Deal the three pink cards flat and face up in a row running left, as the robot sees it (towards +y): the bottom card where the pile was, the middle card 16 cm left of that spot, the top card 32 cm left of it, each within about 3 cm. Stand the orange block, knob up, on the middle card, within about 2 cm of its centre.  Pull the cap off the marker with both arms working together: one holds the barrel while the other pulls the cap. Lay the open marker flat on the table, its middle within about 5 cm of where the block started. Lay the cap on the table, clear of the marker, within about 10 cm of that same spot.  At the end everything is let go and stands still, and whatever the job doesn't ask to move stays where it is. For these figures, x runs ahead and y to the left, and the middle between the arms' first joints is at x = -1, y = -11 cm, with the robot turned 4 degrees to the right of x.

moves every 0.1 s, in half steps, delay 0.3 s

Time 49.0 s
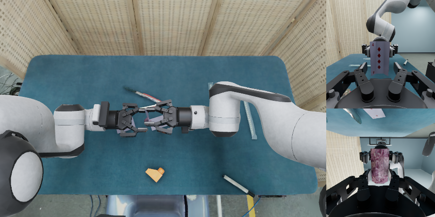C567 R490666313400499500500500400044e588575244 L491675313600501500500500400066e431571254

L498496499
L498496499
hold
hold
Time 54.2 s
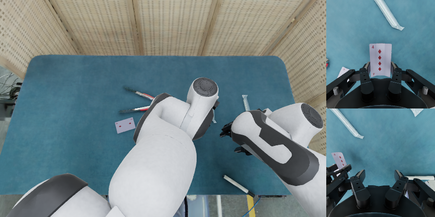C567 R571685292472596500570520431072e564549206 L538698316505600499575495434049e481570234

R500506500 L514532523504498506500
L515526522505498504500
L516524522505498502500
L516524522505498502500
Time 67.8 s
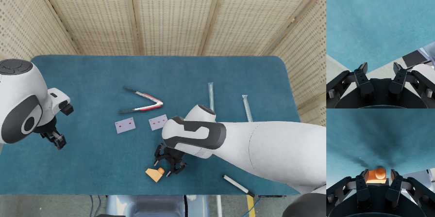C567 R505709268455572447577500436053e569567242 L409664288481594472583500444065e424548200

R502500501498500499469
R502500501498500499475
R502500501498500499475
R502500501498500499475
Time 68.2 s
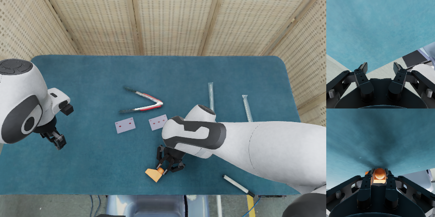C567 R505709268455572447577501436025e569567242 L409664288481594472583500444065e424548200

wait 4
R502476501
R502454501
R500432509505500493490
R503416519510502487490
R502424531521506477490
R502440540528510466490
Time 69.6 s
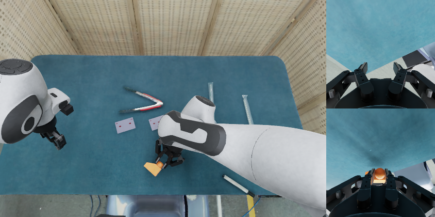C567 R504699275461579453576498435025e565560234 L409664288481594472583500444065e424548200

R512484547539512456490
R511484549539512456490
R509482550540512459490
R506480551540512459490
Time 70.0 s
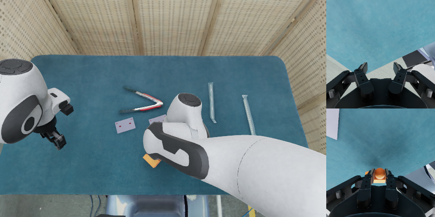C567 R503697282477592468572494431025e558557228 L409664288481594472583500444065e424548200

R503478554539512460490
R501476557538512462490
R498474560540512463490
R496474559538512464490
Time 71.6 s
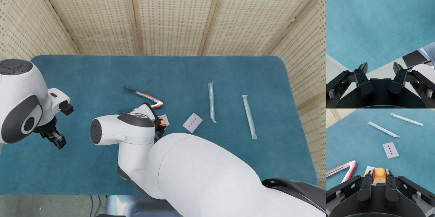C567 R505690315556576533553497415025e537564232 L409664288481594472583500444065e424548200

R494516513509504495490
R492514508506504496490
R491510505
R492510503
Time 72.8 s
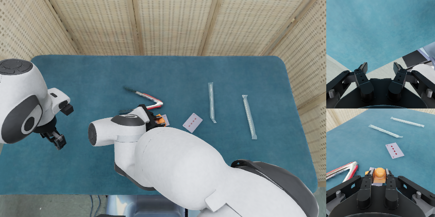C567 R505698319562570535551498414025e531572238 L409664288481594472583500444065e424548200

R496494498
R500496500
hold
hold
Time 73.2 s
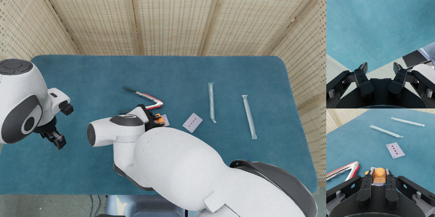C567 R504697319562570536551500414025e530572238 L409664288481594472583500444065e424548200

hold
hold
hold
hold
R497508497
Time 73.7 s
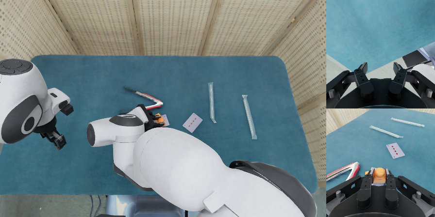C567 R504697319562569536550500414025e530572238 L409664288481594472583500444065e424548200

R496516494
R496516494
R498518495
R497514497499500502530
R499512497499500502530
R496508498499500502530
R496508498499498502521
R482484490499498502511
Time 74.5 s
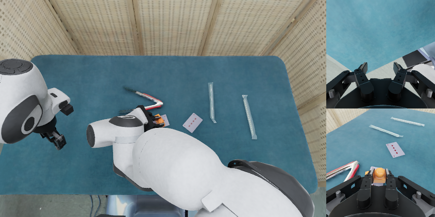C567 R503698319562569536550500414030e530572238 L409664288481594472583500444065e424548200

R469462482
R477444462500506504485
R494432445499514506485
R530448432498524510489
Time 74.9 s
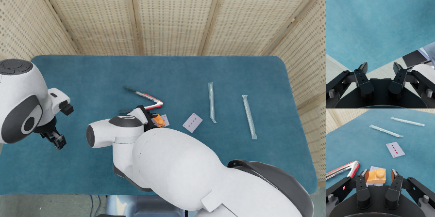C567 R503698318562569537551501414055e530572238 L409664288481594472583500444065e424548200

R563470427497530512500
R584488423498532514500
R595500422497534516500 L520504498500498500475
R595504424498532519500 L540510498500494500475
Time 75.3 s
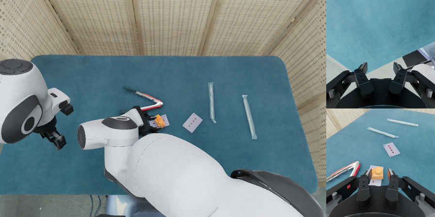C567 R501691314562571534545503411040e531568234 L409664288481594472583500444065e424548200

R592504425497532521500 L558514497498492499478
R588502425499532522500 L579520495499490497487
R583500425499532522500 L596524496500486496500
R580500426500530520500 L605528496500484496500
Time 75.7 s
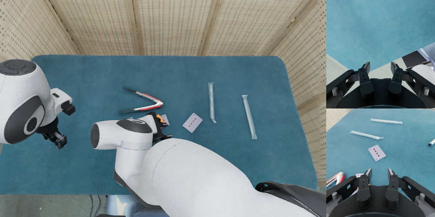C567 R513691305564574523529504405040e536563230 L411664288480594472583501445048e424548200

R561498440499524517500 L583526499500488496500
R560500439501524518500 L582528501500488496500
R560500439501526518500 L583530504500486496500
R568502434500528520500 L596534505500484496500
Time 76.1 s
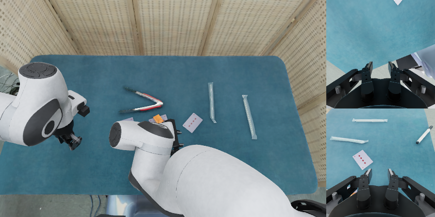C567 R525692297561578513514506401040e542558225 L423666287482594471586501450040e426547200

R557500444501522518500 L579532508502488496500
R560500443501524518500 L583534510502488496500
R561500441503526519500 L587536510502486496500
R566500435503528519500 L597536508502484495500
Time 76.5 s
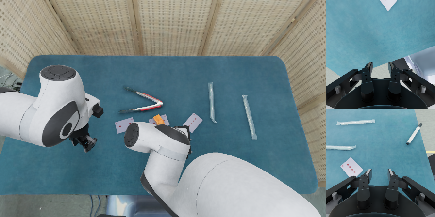C567 R535693290558581506501506400040e547555221 L435668285484594469589500455040e428547202

R552500446502522516500 L580532511502486496500
R555498445502524516500 L583534510502486496500
R556500442503526519500 L587534512502486496500
R562502438503530519500 L597534514502484495500
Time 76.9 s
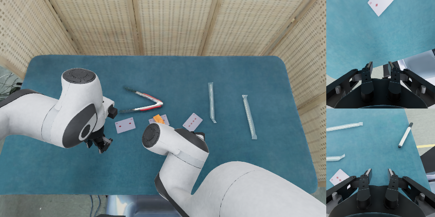C567 R544694283554584499489506401040e551552216 L447671284486594468591500460040e432547205

R551500448504524517500 L581530516503488497500
R554500447504524517500 L584530517503486497500
R555500445503524519500 L590532518503486497500
R561500440505526519500 L601534518502484496500
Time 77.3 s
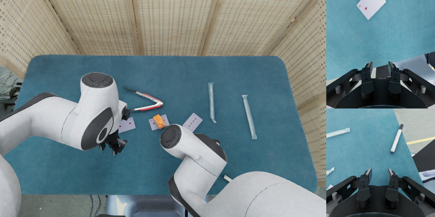C567 R554695277549587492476505403040e554550211 L458674283488594468594500465040e435547208

R548500449504520517500 L583530519502486496500
R550498450504520517500 L583532519502486496500
R548498451503520519500 L581532520502486496500
R546500455503520519500 L581530520502486496500
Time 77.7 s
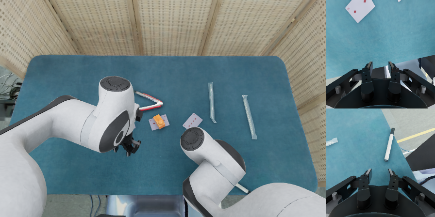C567 R563696270544589487463504407040e558549206 L470676282491594468596499470040e439548210

R541500457504516517500 L577530518502488496500
R531498463504512515500 L566528520503490499500
R521502472503510512500 L555530520503490499500
R512504477503508512500 L546530520502492496500
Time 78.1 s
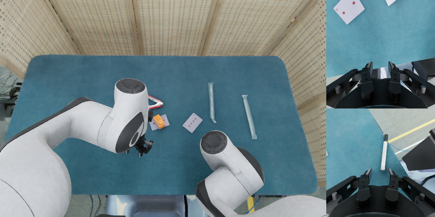C567 R571696264538591482452503412040e561548202 L480679282493594467597499475040e444549213

R508506482503504512500 L540530519502492496500
R506508485503504512500 L535528520502492496500
R506508485502504510500 L533528519503494497500
R506508485502504510500 L535528520503494497500
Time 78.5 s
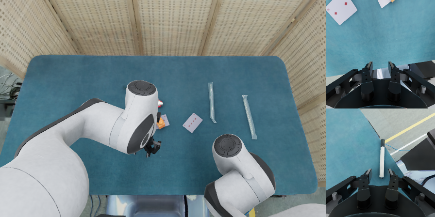C567 R575697261534592480447502415040e563547199 L485680281493594467598500478040e447549215

R506508487502502510500 L536528518502494496500
R504508491502502510500 L531524518502494496500
R501506492503500508500 L526522520502494496500
R500504496503498508500 L522518520503496497500
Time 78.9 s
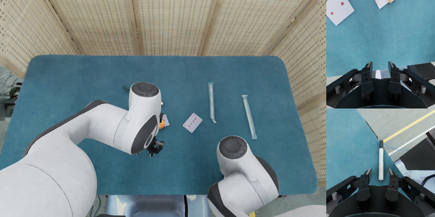C567 R577698259532593480444501417040e563547199 L488683281494594467598500480040e449550217

R497504497503498508500 L520516520503496497500
R497502497501498507500 L518516519
R497502497501498507500 L518516519
R498502495502498505500 L515514515
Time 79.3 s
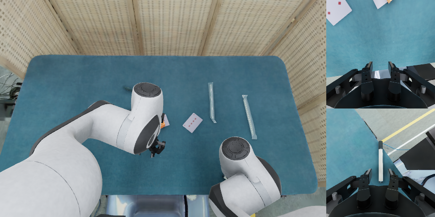C567 R578699258531593480443501418040e564547199 L489684281494594467598499480040e450551218

R497500497 L509510510
L504506506
R498496499 L500502504
R497496501
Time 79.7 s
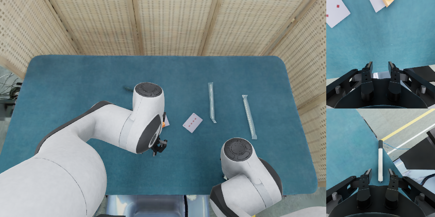C567 R578699258529594480444500417040e564547199 L491685283495595468598499482040e452551219

L497496501
L496496498
L499496497
L500496496
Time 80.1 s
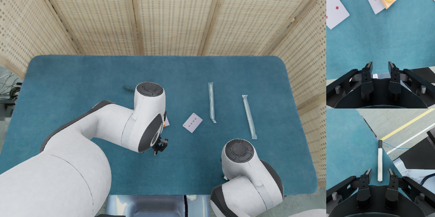C567 R578699258528594481444500417040e564547199 L492686284495595468598499482040e453552220

L500496496
L500496496
L497496497
L497496497
R506518496 L497496497
R510530493 L497496497
R512540492 L497498497
R513546495 L497498497
R512546497 L497500497
R509542500 L495500496
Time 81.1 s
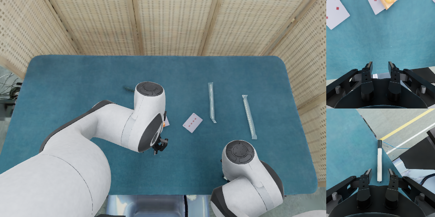C567 R578700257528594481444500417040e564547199 L492686284496595468598499482040e453552220

R508534501 L497500497
R509532504
R511530505
R513530506
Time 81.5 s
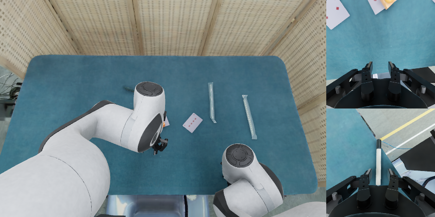C567 R579704255528594481445499417040e564548204 L492686284496595468598498482040e453551220

R513528506
R512522507
R510518511
R508514512
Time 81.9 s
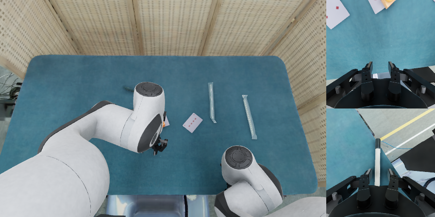C567 R579707254528594481445499417040e565549207 L492685284496595468598498482040e452551220

R508512512
R508512512
R507512510
R504510506
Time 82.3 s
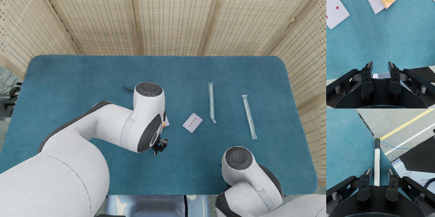C567 R580708254528594481445499417040e565549209 L492685284496595468598498482040e452551220

R500506504
hold
hold
R497496501
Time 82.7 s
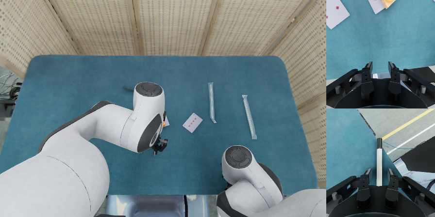C567 R581709255528594481444500417040e565550211 L492685284496595468598498482040e452551220

R498496499
R498496499
hold
hold
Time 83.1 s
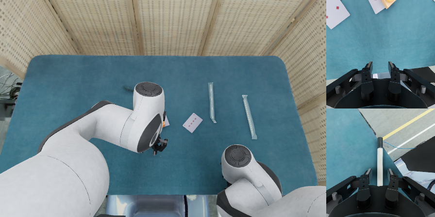C567 R581710256529594481444500417040e565550213 L492685284496595468598498482040e452551220

R501496498
R501496498
R501496498
R501496498500500500460
R501496498500500500460
R501496498500500500464
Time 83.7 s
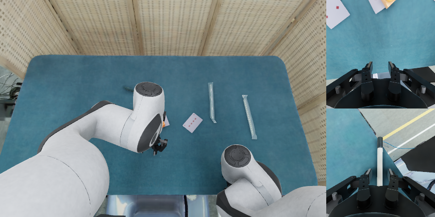C567 R581710256529594481444500417040e565550212 L492685284496595468598498482040e452551220

R499498497500500500474
R500498496500500500484
R500498496500500500487
R500500496500500500487
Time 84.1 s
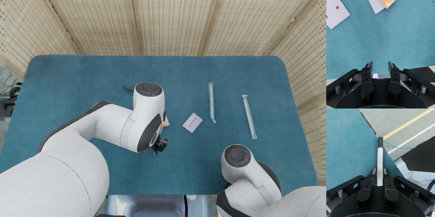C567 R581710256529594481444500417015e565550212 L492685284496595468598498482040e452551220

R500500496500500500487
hold
hold
hold
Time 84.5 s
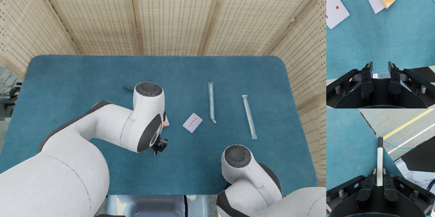C567 R580710256529594481444500417013e565550212 L492686284496595468598498482040e452551220

hold
R502470501
R502440501
R486418503499492502490
R467406501499482502490
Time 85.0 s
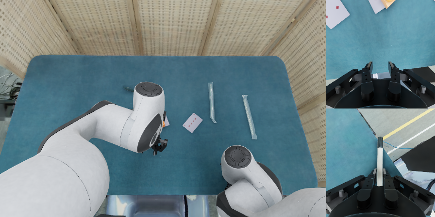C567 R580709256529594481444500417013e565550210 L492685284496595468598498482040e452551220

R436428501499468502490
R414454497499456502490
R431478494499466502490
R427494492497462503490
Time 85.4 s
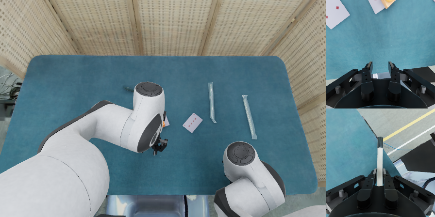C567 R580701257529594481445500416013e564548201 L492685284496595468598498482040e452551220

R424498495495458502490
R440500498495468502490
R429500502497464503490
R421500505497458503490
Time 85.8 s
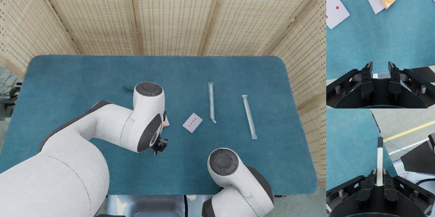C567 R568696257533594489464502407013e562547191 L492685284496595468598498482040e452551220

R437500505497466503490
R426500505498462504490
R416500507496458505490
R433500508496466505490
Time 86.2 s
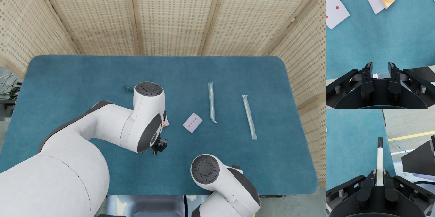C567 R560696257535593494480501402013e561547190 L492685284496595468598498482040e452551220

R424502508497462503490
R414502512497458503490
R429502513497466503490
R420504513497462503490
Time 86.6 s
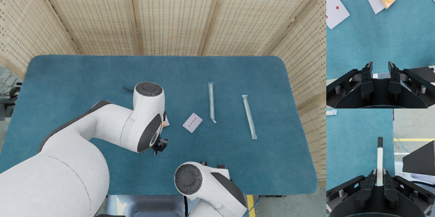C567 R549695257536593501500501400013e559547190 L492685284496595468598498482040e452551220

R413508514495456502490
R429510513495464502490
R418512512495460502490
R409514513495456502490
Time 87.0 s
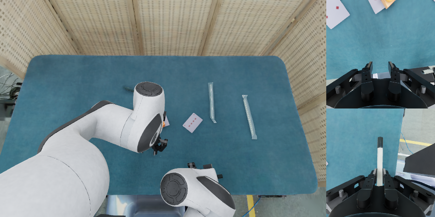C567 R540694258535593508518502402013e558547189 L492685284496595468598498482040e452551220

R425514511495464502490
R416514511493460501490
R409514513493454501490
R425514513493464501490
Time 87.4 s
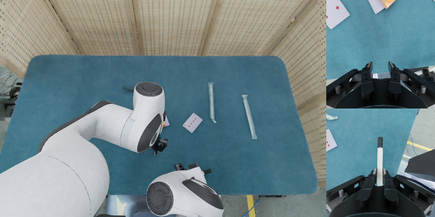C567 R530694259533593515536502407013e556547190 L492685284496595468598498482040e452551220

R415516511493460501490 L510504498500508500500
R406516511494456499490 L520508498500514500500
R422516509494464499490 L520508498499514502500
R414518508493460501490 L533514499499524502500
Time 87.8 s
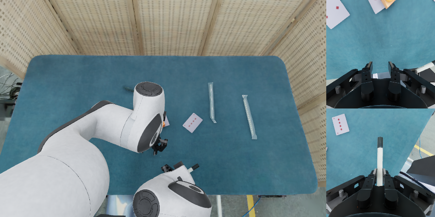C567 R520694260529593520552502415013e554547192 L492685284496595468598498482040e452551220

R405518508493456501490 L544520500498534504500
R422518508493464501490 L537520501498528504500
R421524507493464501490 L546524500498532505500
R421528507494464499490 L550528500498536505500
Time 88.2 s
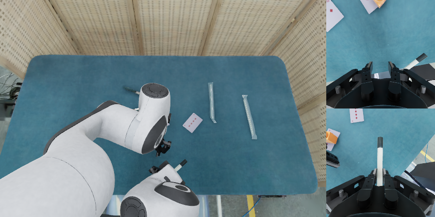C567 R510693261526593526567502426013e552548195 L495685283494595468596498474040e454552220

R432528505493470501490 L540524502500530504500
R448542504493480501490 L540528504500528504500
R464554502493488501490 L533530504500524504500
R473558501493494501490 L529530504498524504500
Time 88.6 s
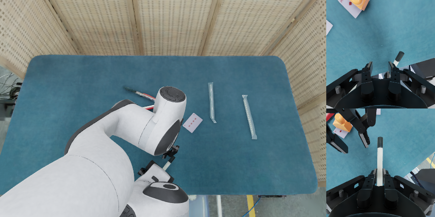C567 R501694261521593530579502438013e549548199 L502687282488594469591498459040e458554222

R476556500492498503490 L524528504498520504500
R477550503492500503490 L517530505499514502500
R478542506494500504490 L510530507501508503500
R478538506494500504490 L506530507501506503500
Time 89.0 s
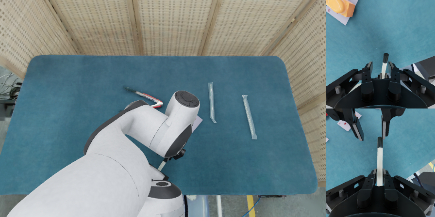C567 R498698261520593531583501444013e546550204 L507690281483594470586499449040e462555224

R479536504494500504490 L506530507
R480534502494502504490 L508530508502506501500
R480534502494502504490 L509532508504506500500
R480530502 L511528509504504500500
